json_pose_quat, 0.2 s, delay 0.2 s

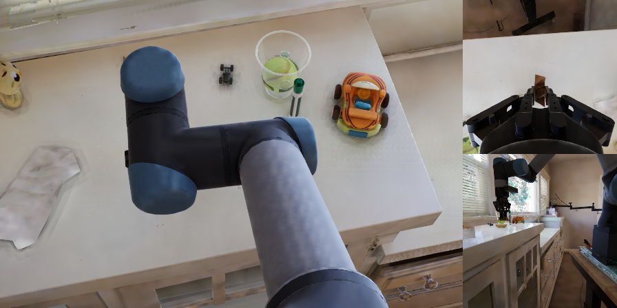R 585 -120 79, 0 0 -100, 40 92 0, 19. Camera 162 25 1004, 39 -24 -89, -52 -86 0
{"arm": {"position": [0.585, -0.120, 0.079], "rotation": [0.000, 0.204, 0.979, -0.002], "gripper": 0.019}}

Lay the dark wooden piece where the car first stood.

{"arm": {"position": [0.564, -0.220, 0.069], "rotation": [0.000, 0.177, 0.984, -0.002], "gripper": 0.000}}
